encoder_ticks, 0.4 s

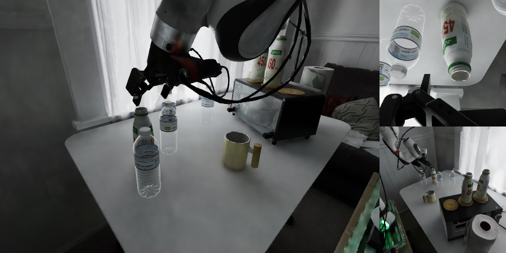R joints 8 8 16 -134 -51 166 63, 551 270 235, 49 6 -87, -13 99 0, 88. Camera 109 497 399, 69 -58 -44, -63 -78 3
2134,2136,2233,528,1467,3938,2769,88

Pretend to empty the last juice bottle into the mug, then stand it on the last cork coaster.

2146,2214,2205,580,1356,3951,2857,88
